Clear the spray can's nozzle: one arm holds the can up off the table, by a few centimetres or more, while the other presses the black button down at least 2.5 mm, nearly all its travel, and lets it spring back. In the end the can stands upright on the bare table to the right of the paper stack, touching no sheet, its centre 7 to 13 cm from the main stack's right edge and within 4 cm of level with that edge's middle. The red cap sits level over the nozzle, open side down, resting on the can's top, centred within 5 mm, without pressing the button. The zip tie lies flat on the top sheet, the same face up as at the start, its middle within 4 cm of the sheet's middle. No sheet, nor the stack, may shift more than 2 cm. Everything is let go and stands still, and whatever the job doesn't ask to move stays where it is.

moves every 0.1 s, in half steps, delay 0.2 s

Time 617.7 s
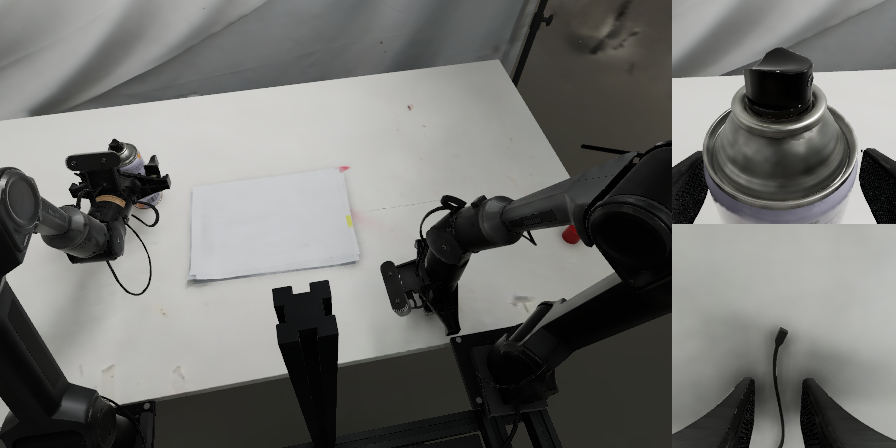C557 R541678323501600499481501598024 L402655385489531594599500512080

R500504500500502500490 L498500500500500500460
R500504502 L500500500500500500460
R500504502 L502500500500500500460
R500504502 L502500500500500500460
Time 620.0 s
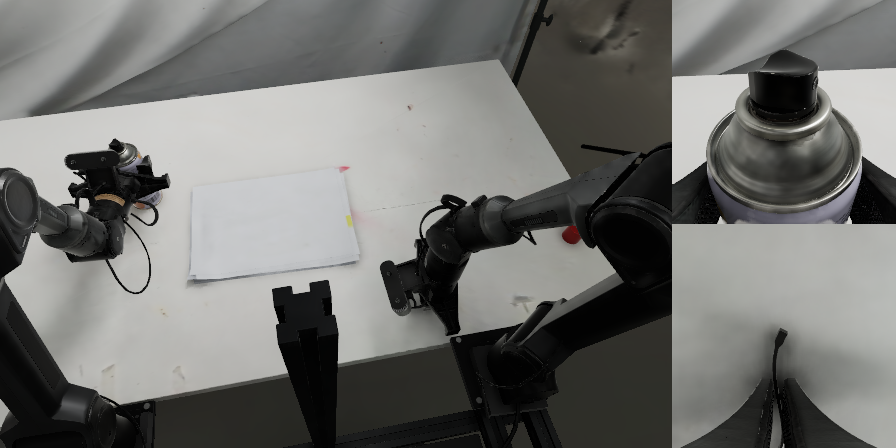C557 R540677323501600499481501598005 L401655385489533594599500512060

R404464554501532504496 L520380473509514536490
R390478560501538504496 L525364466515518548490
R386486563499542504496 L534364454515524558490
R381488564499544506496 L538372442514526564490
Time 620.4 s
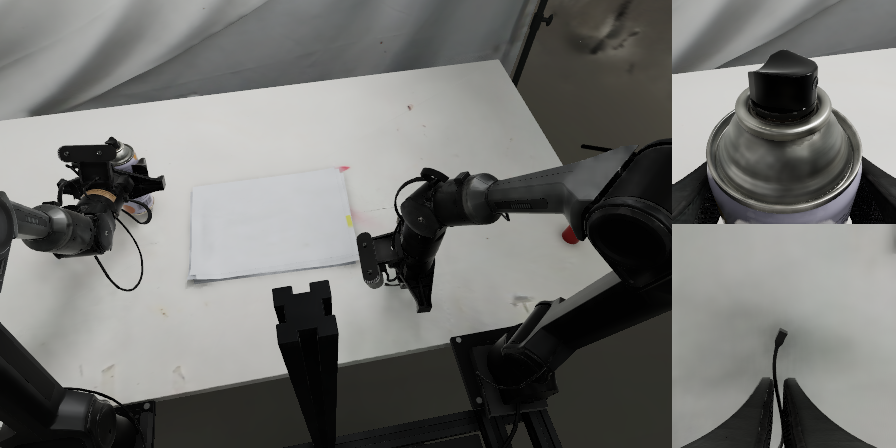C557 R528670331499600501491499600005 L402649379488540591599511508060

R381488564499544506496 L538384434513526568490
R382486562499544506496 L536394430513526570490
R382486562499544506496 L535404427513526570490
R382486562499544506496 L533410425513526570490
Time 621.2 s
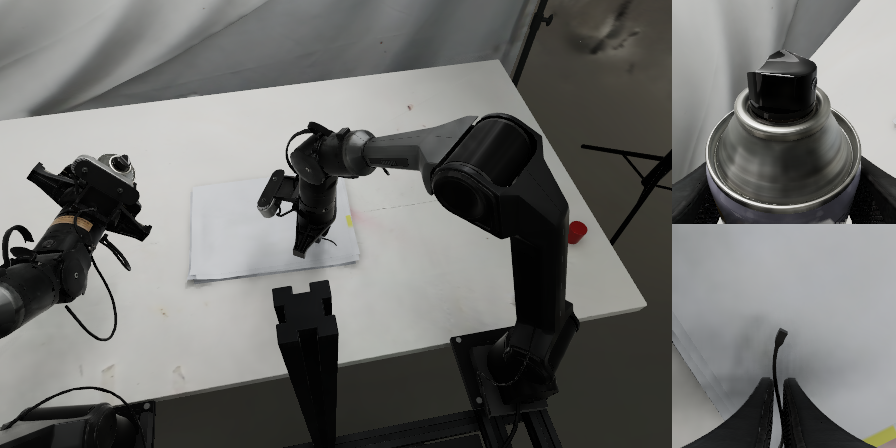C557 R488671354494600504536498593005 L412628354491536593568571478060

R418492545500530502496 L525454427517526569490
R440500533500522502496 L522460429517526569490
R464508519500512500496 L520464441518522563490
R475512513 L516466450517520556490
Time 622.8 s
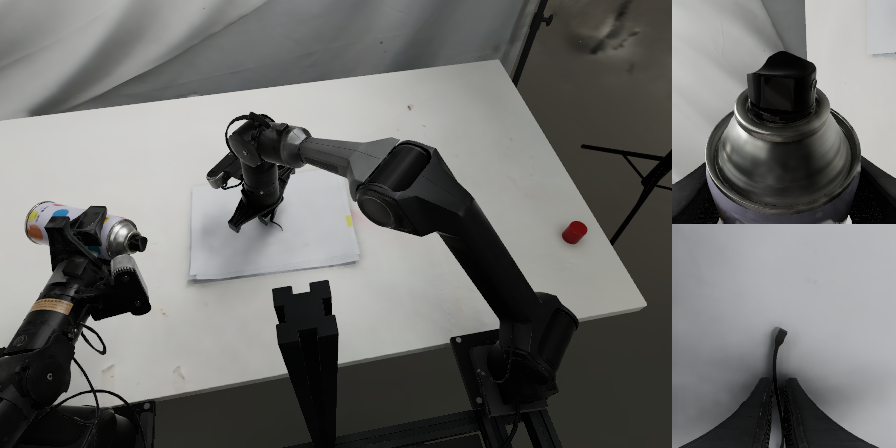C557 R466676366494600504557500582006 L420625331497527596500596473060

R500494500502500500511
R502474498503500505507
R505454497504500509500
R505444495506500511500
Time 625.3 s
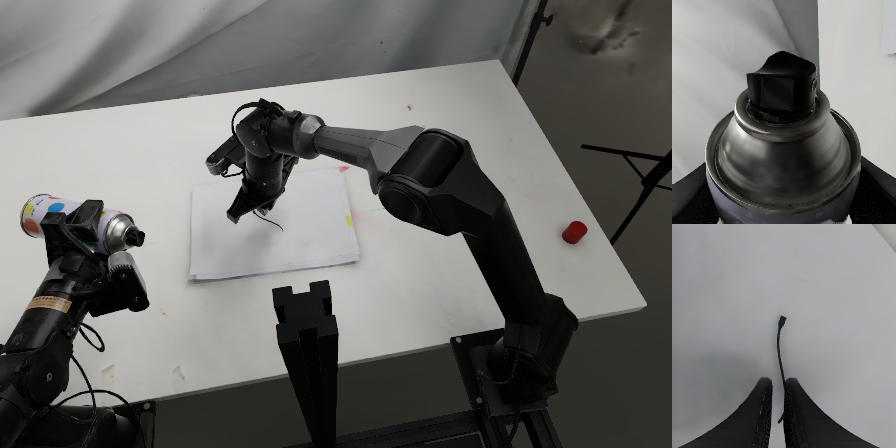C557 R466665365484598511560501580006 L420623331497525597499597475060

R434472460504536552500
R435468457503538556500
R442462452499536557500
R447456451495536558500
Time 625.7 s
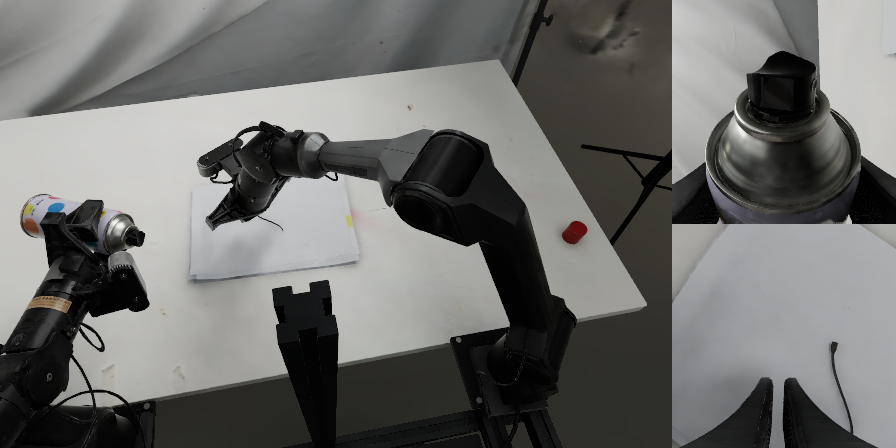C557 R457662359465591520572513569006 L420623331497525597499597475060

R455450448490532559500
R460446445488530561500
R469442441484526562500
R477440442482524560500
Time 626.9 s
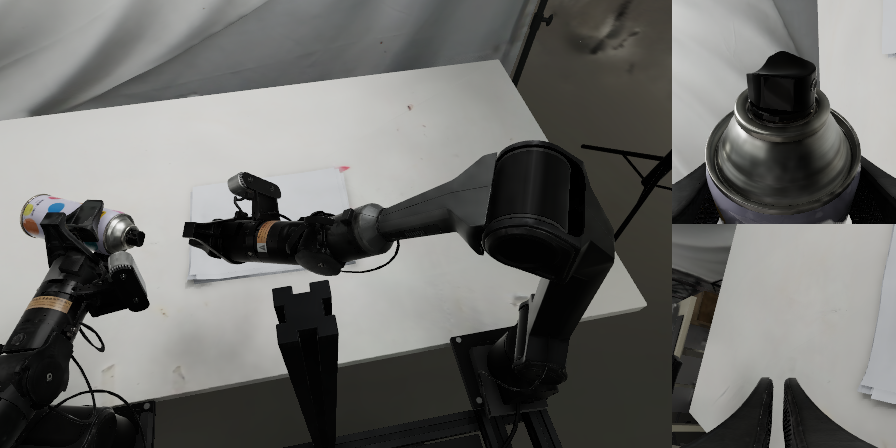C557 R447639332413541529548584526006 L420623331497525597499597475060

R523432443469500551500
R508444459474498540500
R495454473479498533500
R480468486488498520500
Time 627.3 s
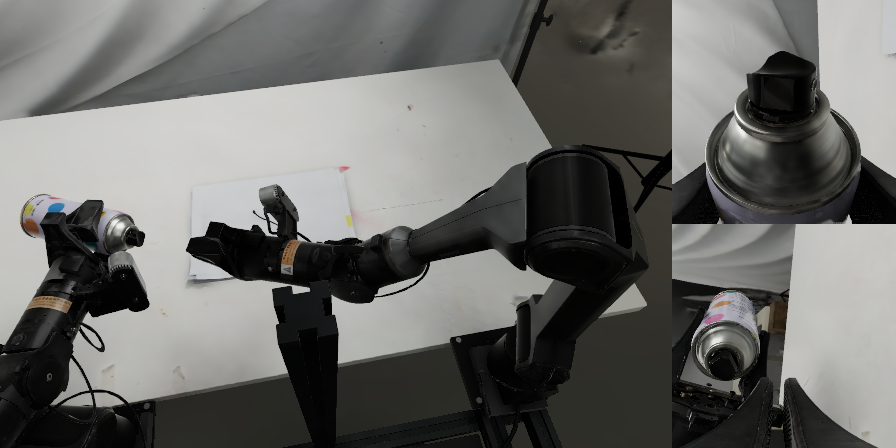C557 R451627322405519526522597510006 L420623331497525597499597475060

R472480496494498511500
R471490500497498505500
R473500501
R482508498
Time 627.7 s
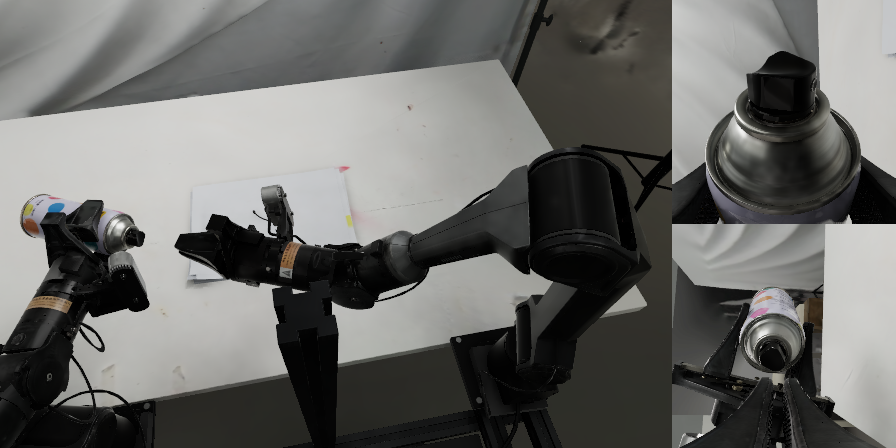C557 R449621321404509525510599504006 L420623331497525597499597475060

R486510497
R489510496
R491510496
R491512496
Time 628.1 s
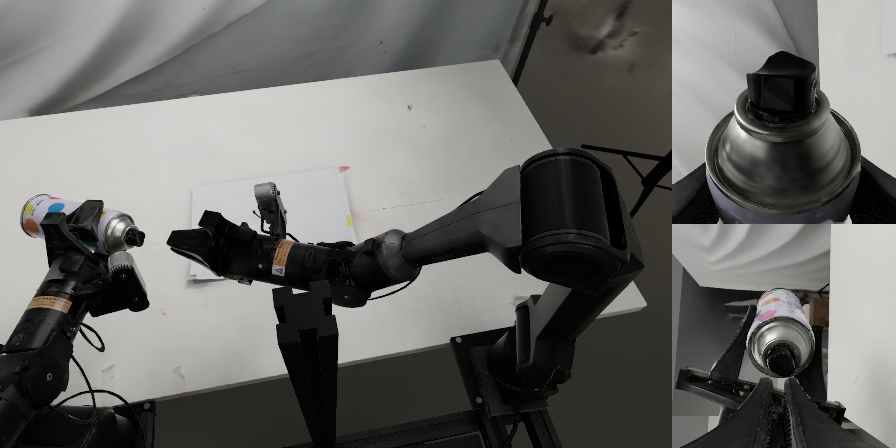C557 R447620321403507525508600503006 L420623331497525597499597475060

R492512498
R495510497
R496506497
R496504497
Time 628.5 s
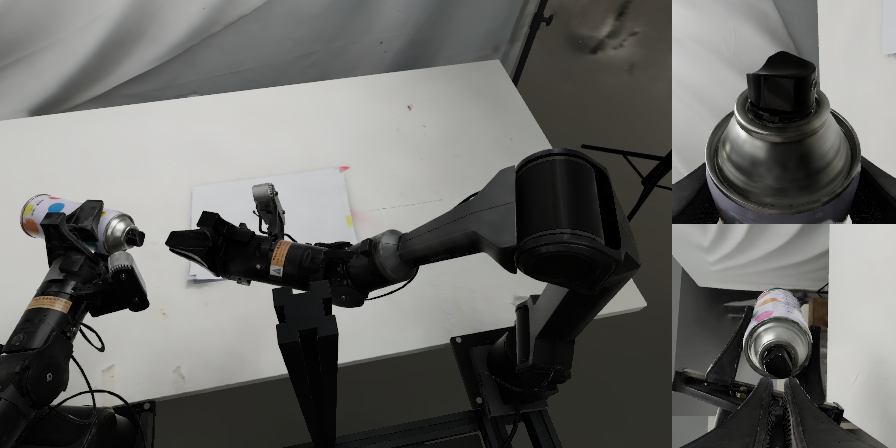C557 R446621321403508525509600503006 L420623331497525597499597475060

hold
hold
hold
hold
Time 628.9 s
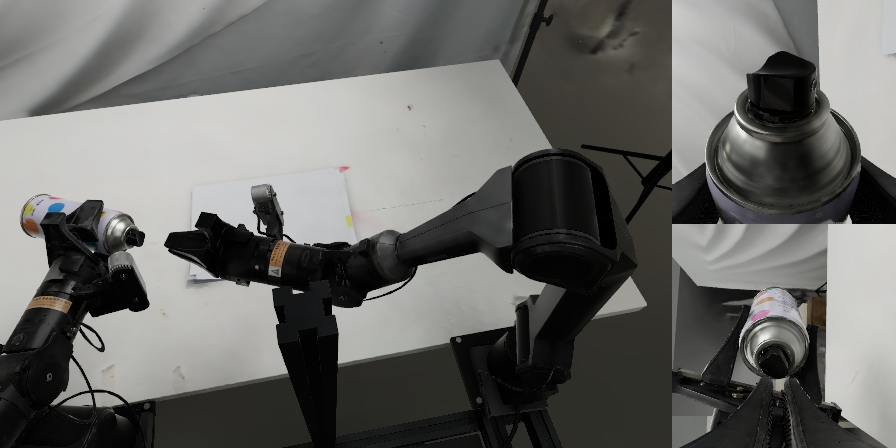C557 R446622321403508525509600503006 L420623331497525597499597475060

hold
R492500500
R484500501
R469500504
R456502506
R454504507
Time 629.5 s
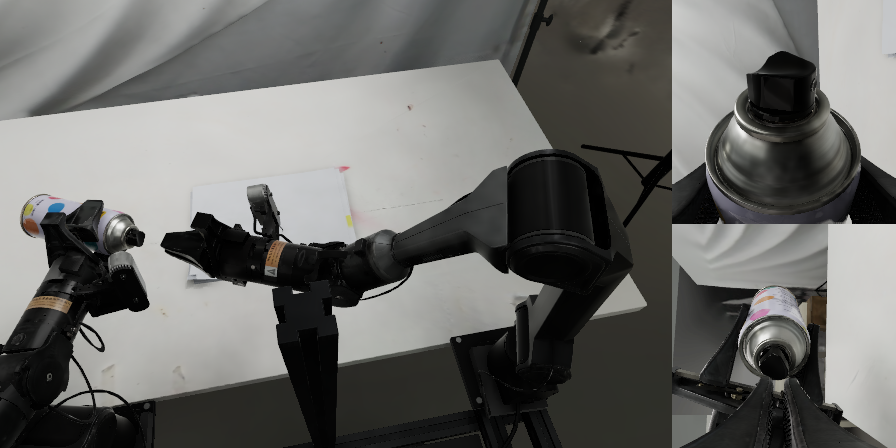C557 R444622321403508524509600503006 L420623331497525597499597475060

R456504507
R461504511
R465502513
R467502512
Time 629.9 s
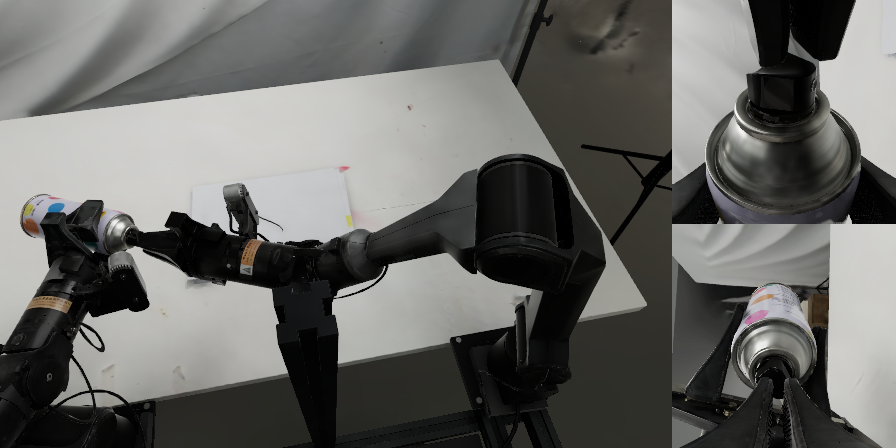C557 R436622321403508523509600503006 L420623331497525597499597475060

R467502512 L508498500
R469500510 L516496501
R469502510 L522498502500510502490
R469504510 L528498502500512502490
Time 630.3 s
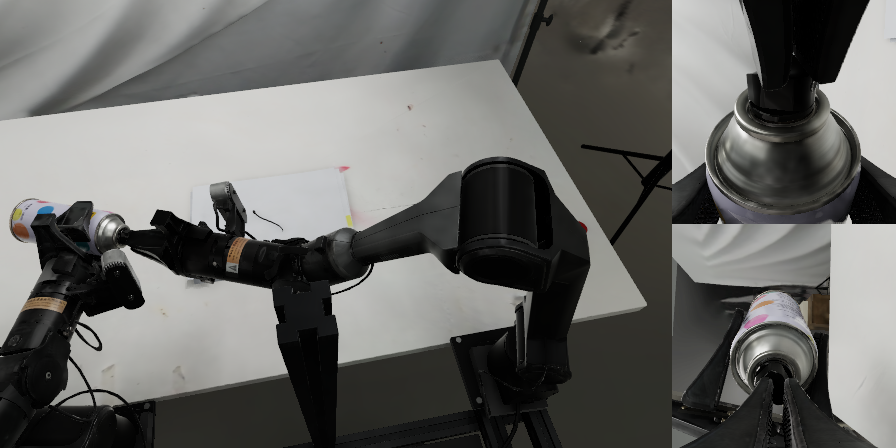C557 R432622322403509523509600503006 L416623331491525597502597475060

R467506512 L532500502499514504490
R469506512 L536500503497516505490
R469508510 L540502502497518505490
R469508510 L544502503495520505490
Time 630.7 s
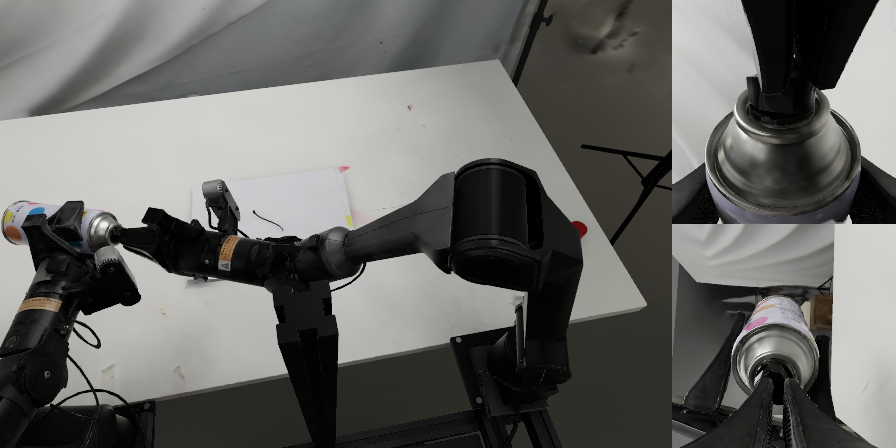C557 R430622323403508523509600503006 L414623331487523596505597477060

R474510509 L549504502495522507490
R478512508 L553506502495524507490
R482512509 L555506503493526507490
R482514509 L556508503493526507490
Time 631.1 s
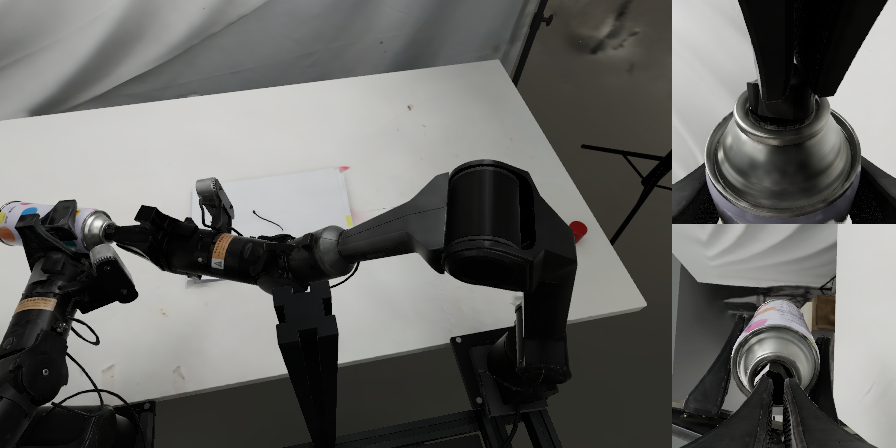C557 R428621323403507523508600504006 L412622331484522596506598479060

R482516509 L556510503491526506490
R482516507 L556510503491526506490
R482516509 L556510503491528506490
R482516507 L558510503491528506490
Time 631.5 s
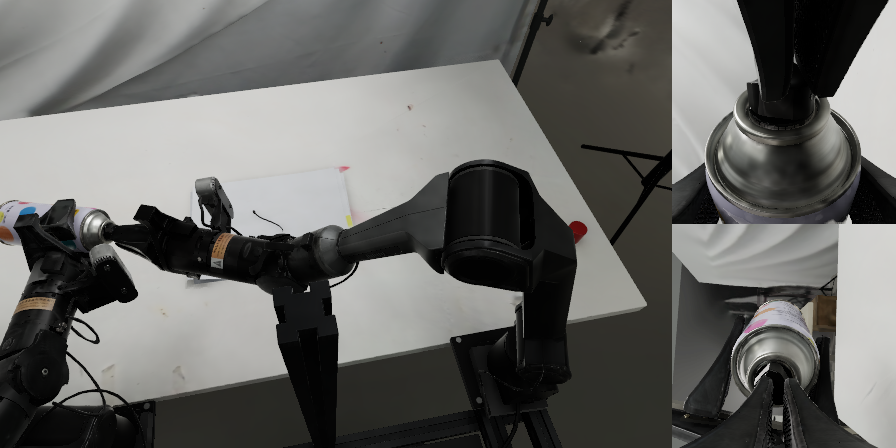C557 R428621323403507523508600504006 L412622331484521596506598480060

R482516507 L558510503491528506490
R484516507 L556510503491528506490
R482516507 L557510501491528506490
R482516507 L557510501491528506490
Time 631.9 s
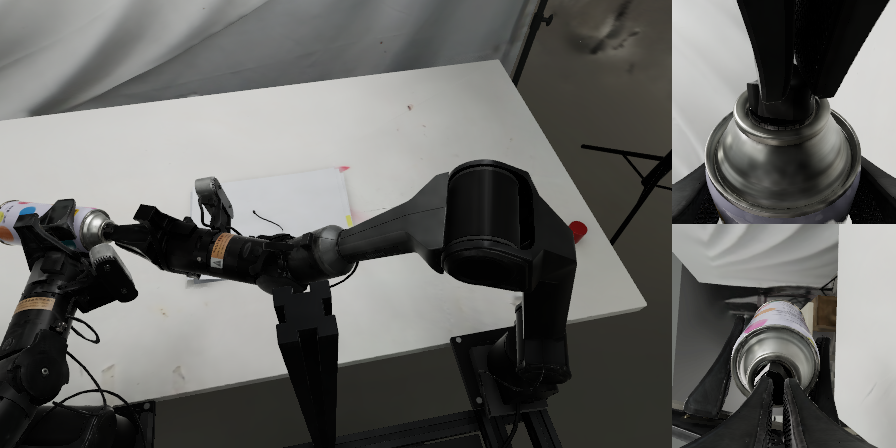C557 R428621323403507523508600504006 L412622331484521596506598480060

R484516507 L557512501491528506490
R484516507 L557512501491528506490
R484516507 L557512501489526506490
R484516507 L557512501489526506490
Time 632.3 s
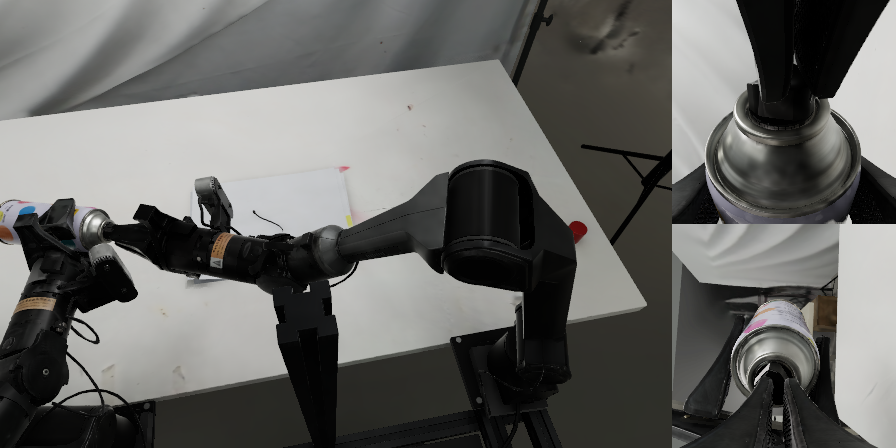C557 R428621323403507523508600504006 L412621331484521597506598480060

R484518507 L557512501491526506490
R484516507 L557510501491526506490
R484516507 L556510503491528506490
R484516507 L556510503490528508490
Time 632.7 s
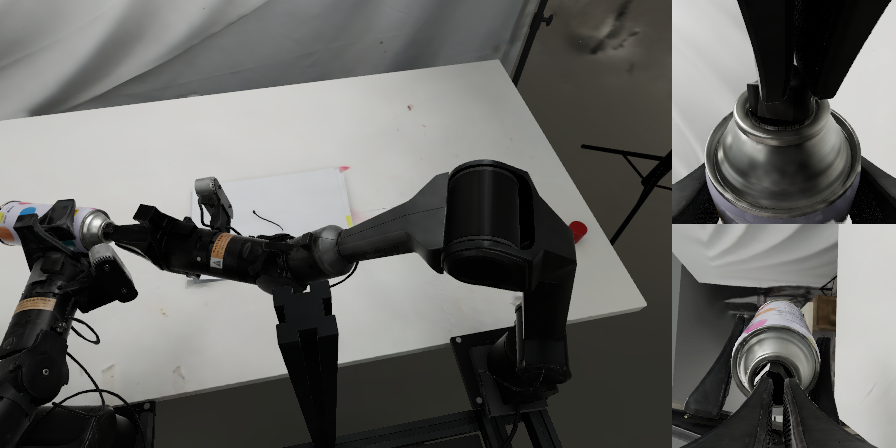C557 R428621323403507523508600503006 L412622331484521596507598480060

R484516507 L556510503490528508490
R484516507 L557510501491528506490
R484516507 L557510501491528506490
R484516507 L557510501491528506490
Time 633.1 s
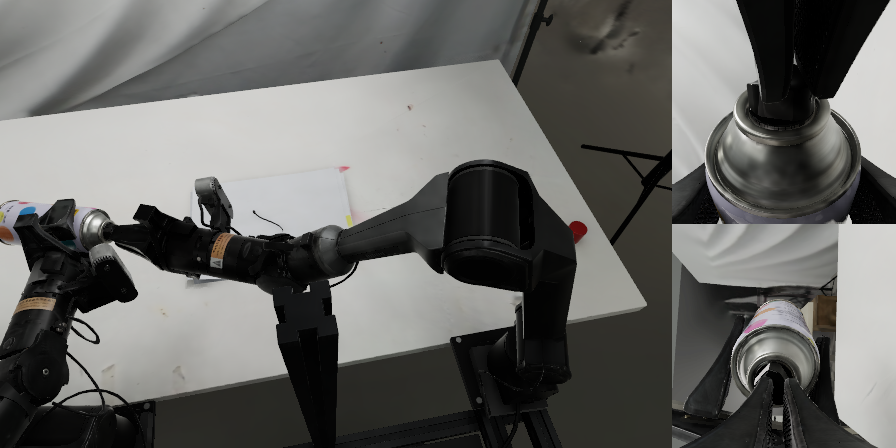C557 R428621323403507523508600503006 L412622331484521596506598480060

R484516507 L557510501491526506490
R484516507 L557510501491526506490
R484516507 L557510501491526506490
R484516507 L557510501491526506490
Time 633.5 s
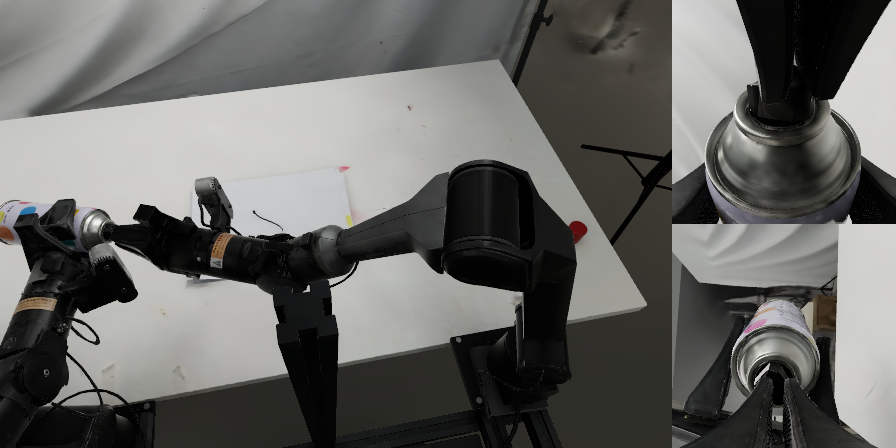C557 R428621323403507523508600503006 L412622331484521596506598480060

R484516507 L556508503490526508490
R484516507 L556508503492528509490
R484514507 L556508503492528509490
R484514507 L556508503491528506490
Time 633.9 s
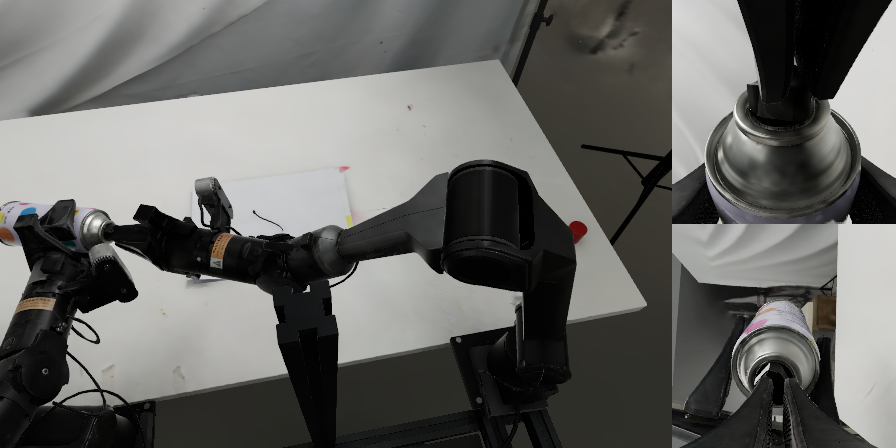C557 R428621323403507523508600503006 L412622331484521596507598480060

R484514507 L557510501491528506490
R484516507 L557510501491528506490
R484516507 L557510501491528506490
R484516507 L557510501491528506490
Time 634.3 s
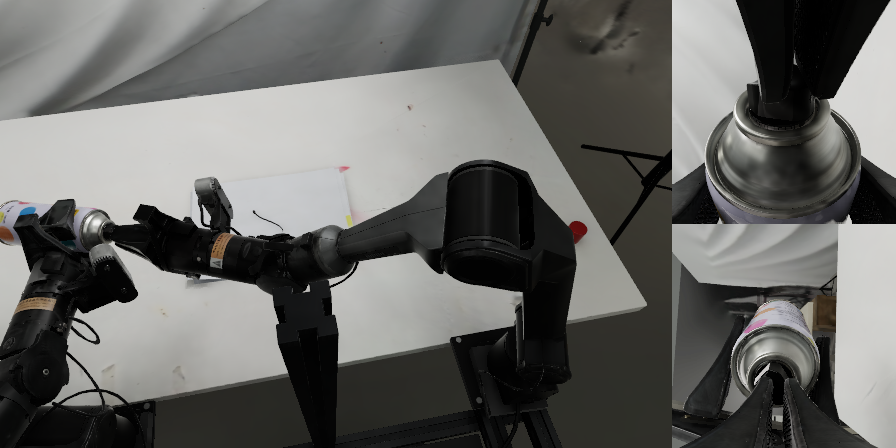C557 R428621323403507523508600503006 L412622331484521596506598480060

R484516507 L557510501491526506490
R484514507 L556510503491526506490
R484516507 L557510501490526508490
R484516507 L557508501491526506490
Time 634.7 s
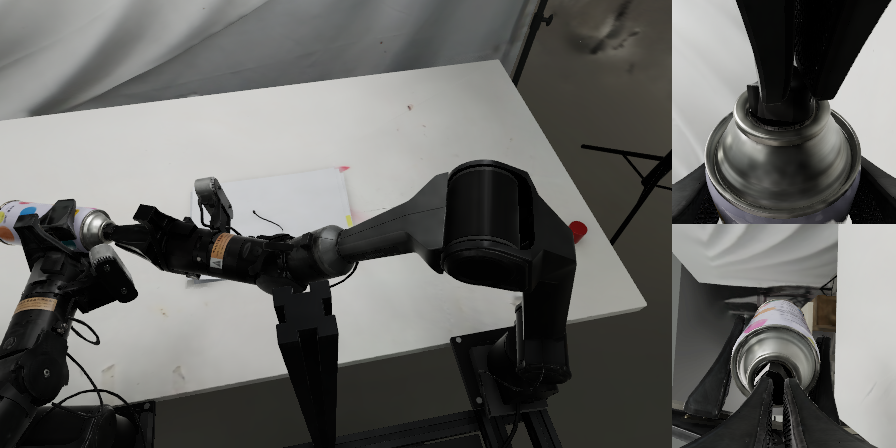C557 R428621323403507523508600503006 L412622331484521596506598480060

R484514507 L556508503490528508490
R484514507 L556508503492528509490
R484514507 L556506503492528509490
R484514507 L556506503492528509490
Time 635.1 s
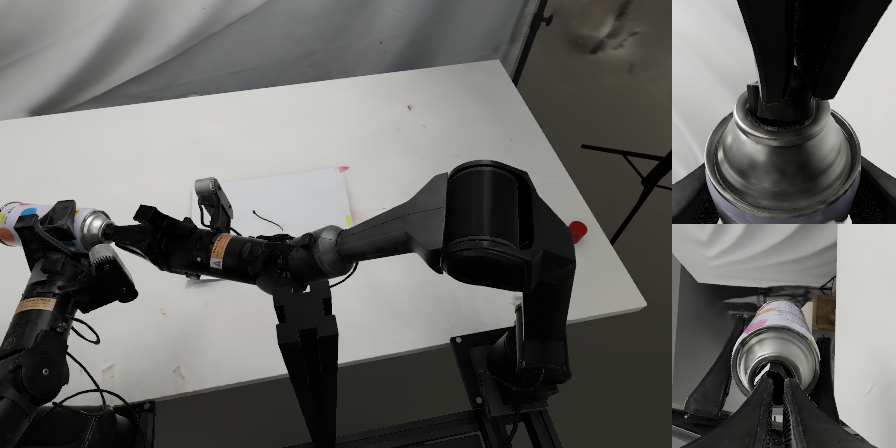C557 R428621323403507523508600503006 L412622331484522596507598479060

R484514507 L556508503493528507490
R484514507 L556508503491526506490
R484514507 L557508501491526506490
R484514507 L557508501491526506490
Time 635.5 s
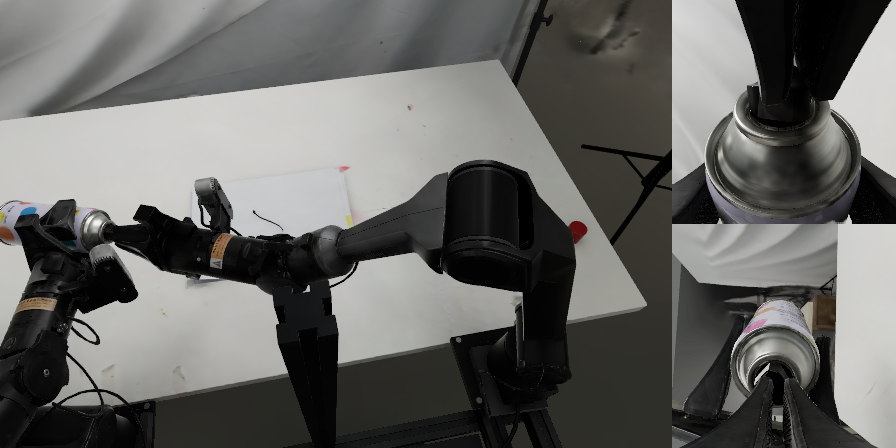C557 R428621323403507523508600503006 L412622331484521596506598480060

R484514507 L556508503491526506490
R484514507 L556508503493528507490
R484514507 L556506503492528509490
R484514507 L556506503492528509490
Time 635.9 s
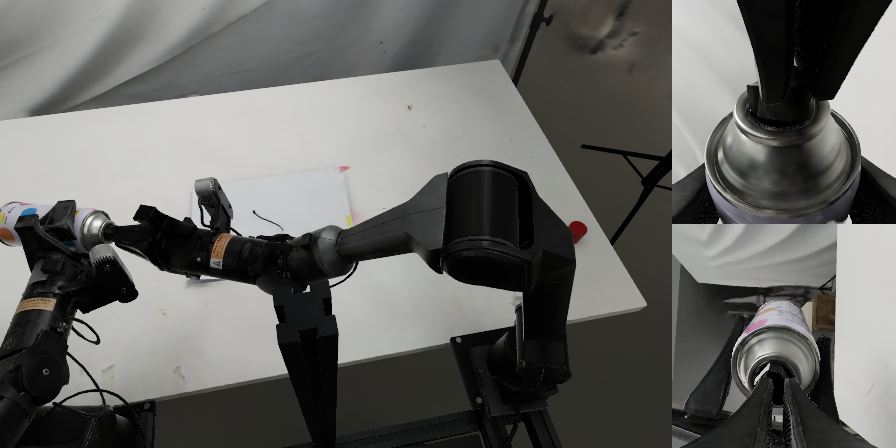C557 R428621323403507523508600503006 L412622331484522596507598479060

R484514507 L556508503491528506490
R484514507 L556508503491526506490
R484514507 L557508501491526506490
R484514507 L557508501491526506490
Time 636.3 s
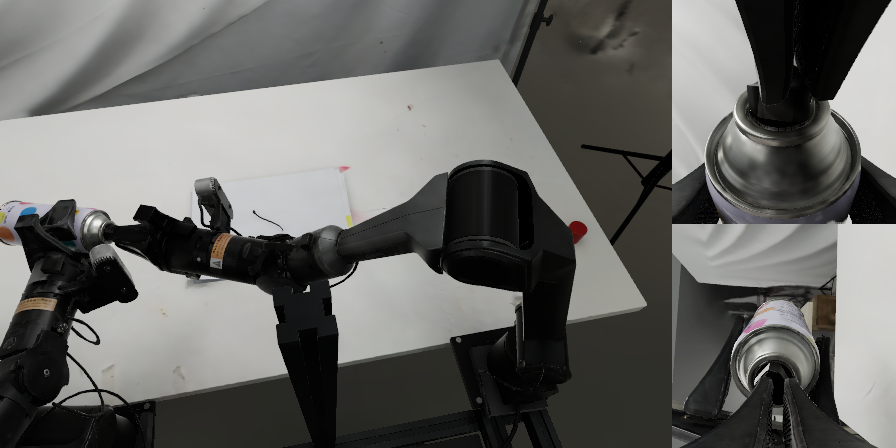C557 R428621323403507523508600503006 L412622331484521596506598480060

R491514506 L556508503491526506490
R497512505 L556506503493528507490
R514510501 L558506503492528509490
R529508498 L556506503493528507490
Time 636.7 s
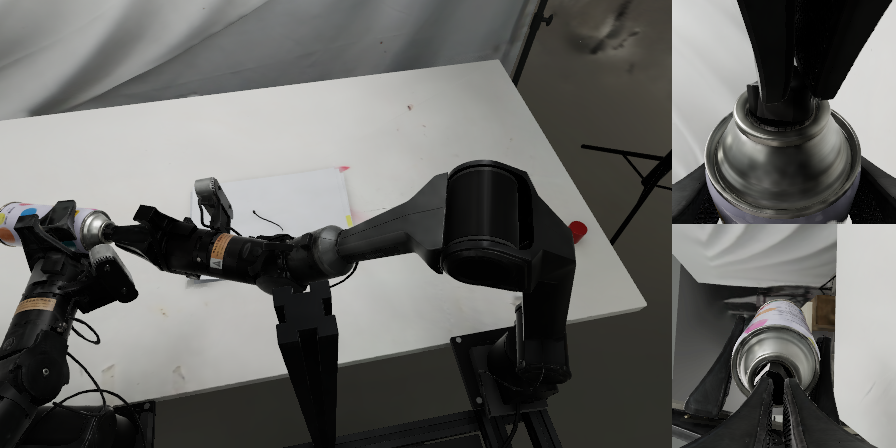C557 R428621323403507523508600503006 L412622331484522596507598479060

R551506492 L555506503493526507490
R570502487 L545504501493522505490
R588494489500504498500 L532496502497514504490
R602482492 L511488506502504498490
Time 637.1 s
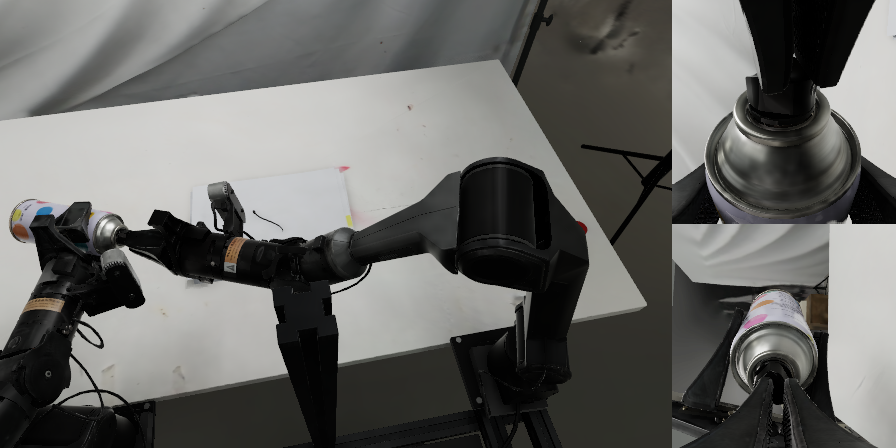C557 R433623322403510523511599502006 L417624331492525597502597475060

R605478517506510499500 L506476520504500489490
R602480539509516496500 L512470531502500482490
R597486576513524486505 L532460553500504467490
R592494602514528478505 L549458569498508459490
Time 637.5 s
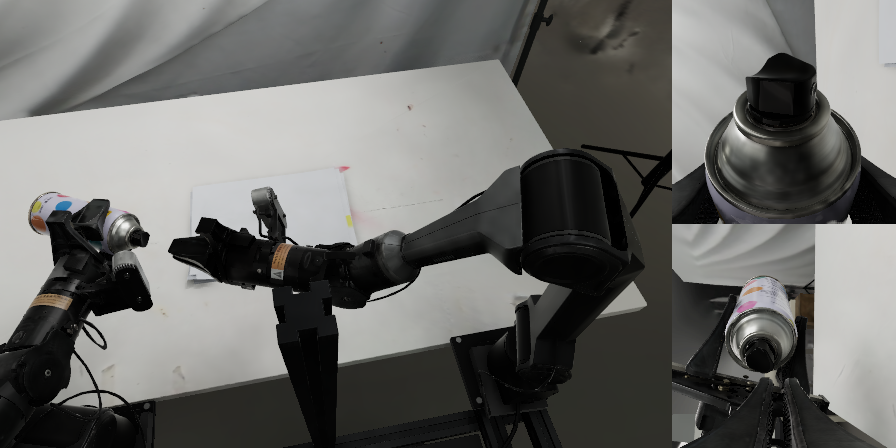C557 R449623320404513524514599503006 L422622332500526597501597474060

R593504614514532470506 L567458585496510450490
R597510615514532468500 L578456591494512446490
R605514609513530466506 L590464593491512445490
R612516604511530465500 L596470592491510445490
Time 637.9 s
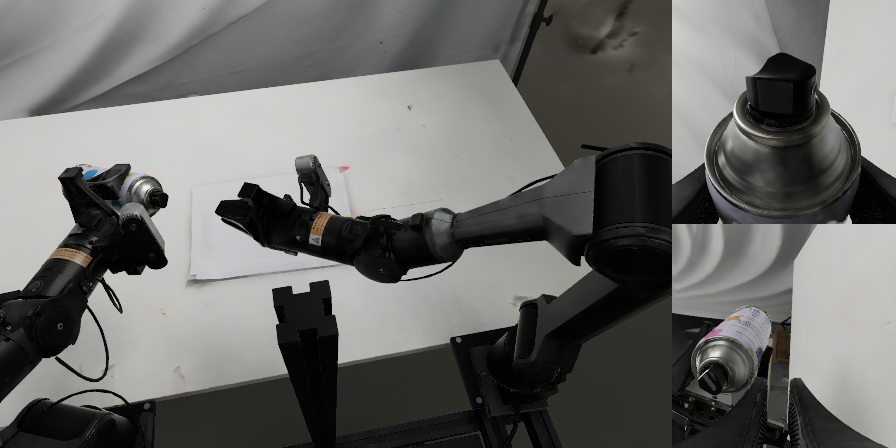C557 R463621336411521539527596508012 L432616343511528595520593470060

R620516593509530463506 L603480588488510447490
R624516584508528461500 L604488584486510448490
R630518573505526462506 L607498576484508448490
R636518564502526462500 L613504569485510450490
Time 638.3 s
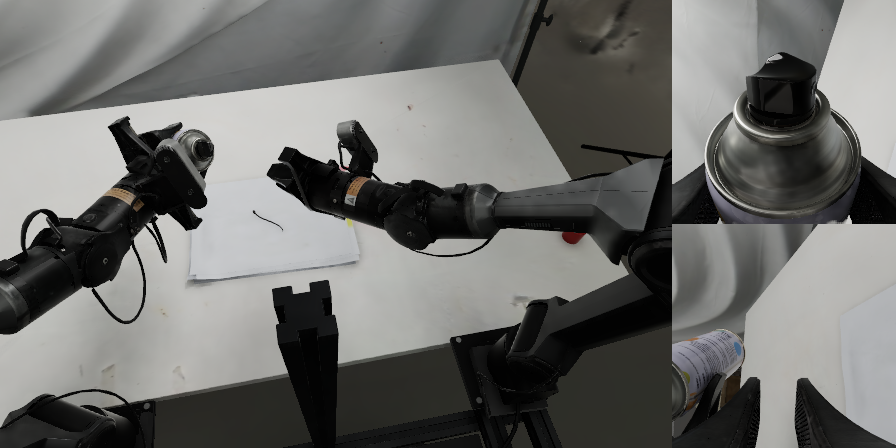C557 R480623353424535554546589508019 L449613358527531591542582460060

R641520550499526463506 L616512562483508452490
R643522539498524461500 L617518558481508453490
R646522525496524460506 L619524548480508455490
R648524515494522460500 L620526542480508457490
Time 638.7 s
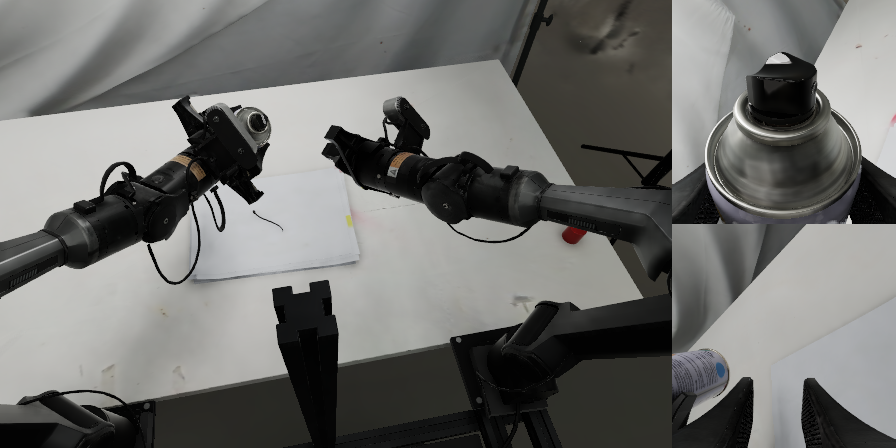C557 R502625364441548565563578500026 L470616370541533585557564448060

R649524501491522462506 L620532532480506457490
R647526488487520463500 L619534528480506459490
R645528478482522466506 L617538519478506459490
R642532473482522466505 L615542515477506461490
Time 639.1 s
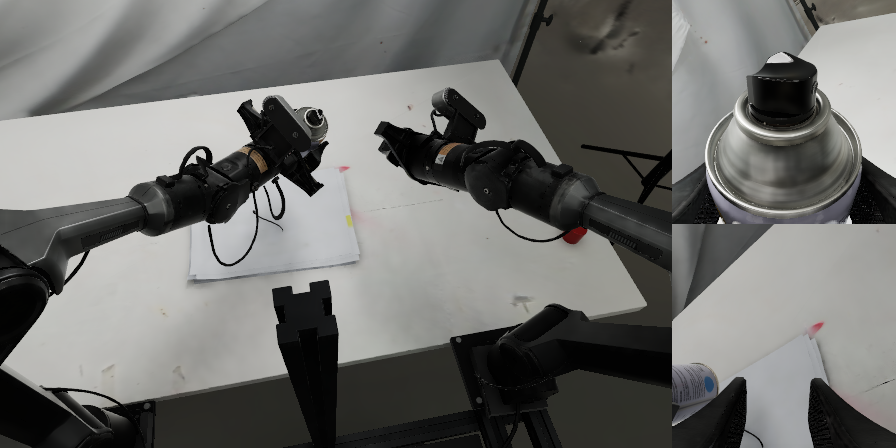C557 R526628367462561569578562489033 L492624375552534578565544438060

R637538476480522467507 L613546506477506463490
R636544484480520467505 L612548500477506463490
R634550492480520467506 L601550494476504465490
R631554498479520471500 L589550493478502469490
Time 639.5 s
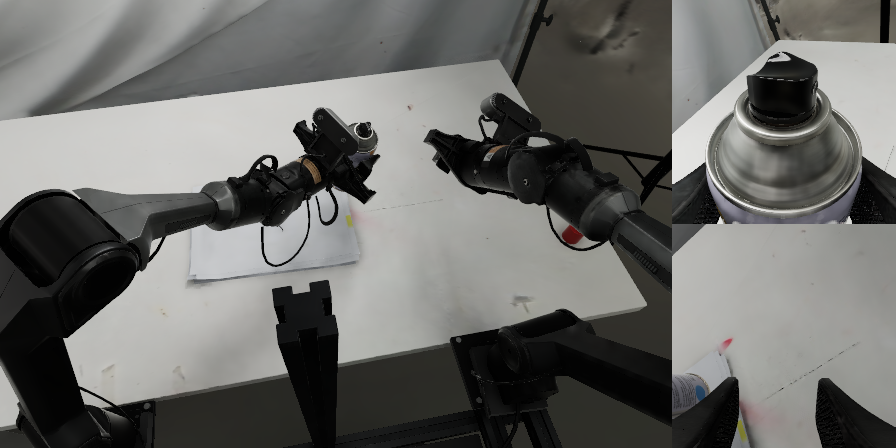C557 R549632364483573566585545473041 L513635376562535570567523429060

R630562493476520475507 L564550496483500474490
R631566487474520475505 L545548501488500479490
R629568477472518478507 L521540506495496483490
R627566468471518482505 L504534511498496487490
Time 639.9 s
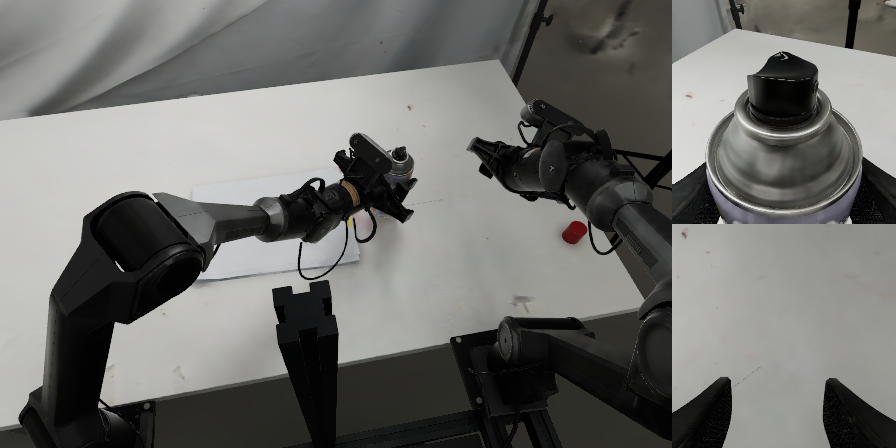C557 R571639364503581559587527458049 L529648373569536563566506425060

R623564457471516484506 L495520513500494490490
R618562450472516486505 L491510515500494490490
R607556454476512489505 L487512514500494492490
R596552458481510492500 L484516511499494494490
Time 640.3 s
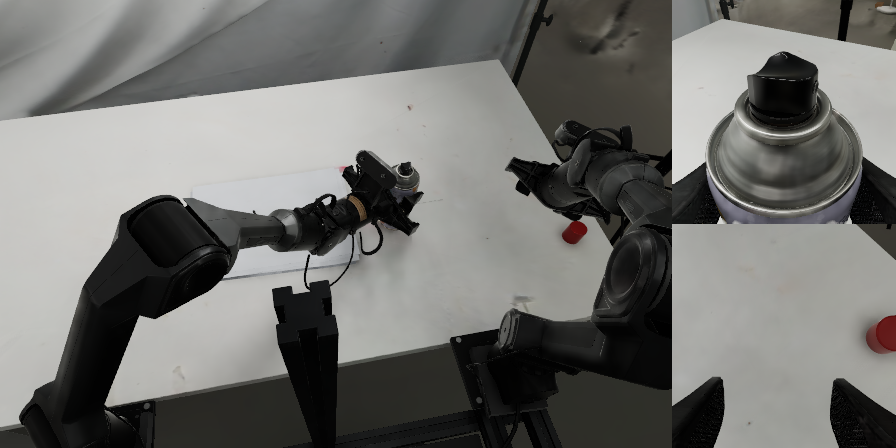C557 R591650359517588543583511446057 L532655373571534562565503424060

R573542472487506495500 L484518511496494497490
R558532485493504496500 L482520509496492499490
R538522495 L480520508494492501490
R526512501 L480520508494494501490
